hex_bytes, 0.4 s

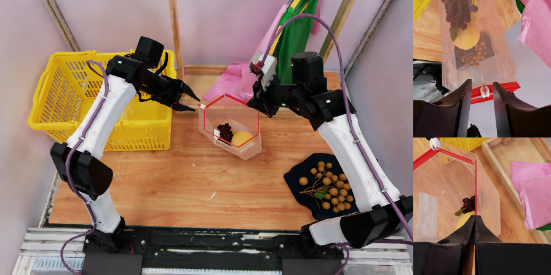R 113 640 488, -73 49 48, 52 -6 85, 1. L -50 675 513, 57 79 23, 44 -53 73, 29. Camera 971, -1 86 51, 100 1 0

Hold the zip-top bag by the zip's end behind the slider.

800800800800800800FFF8027F27FF800800800B16
